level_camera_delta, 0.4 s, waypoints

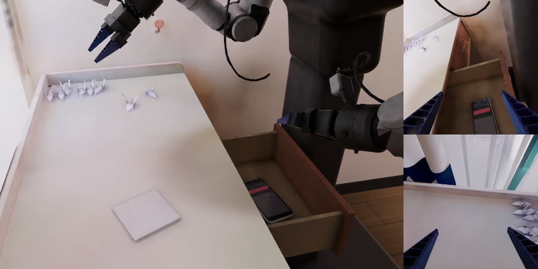R -292 327 932, -73 60 -34, -40 3 91, 103. L 221 429 722, -44 40 81, 87 42 26, 92. Camera 516, 0 53 85, 100 0 0

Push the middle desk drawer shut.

L567534442458474521501
